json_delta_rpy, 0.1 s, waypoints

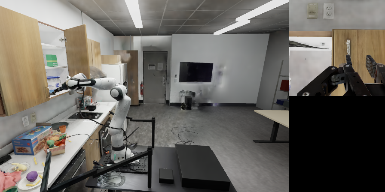R 630 -79 594, 89 7 -46, -9 100 -1, 30. Camera -377 1211 887, 9 -97 -23, -100 -10 0

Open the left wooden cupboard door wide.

{"arm": {"position": {"x": 47.6, "y": -5.3, "z": 2.6}, "rotation": {"roll": 0.7, "pitch": 0.9, "yaw": -1.6}}}
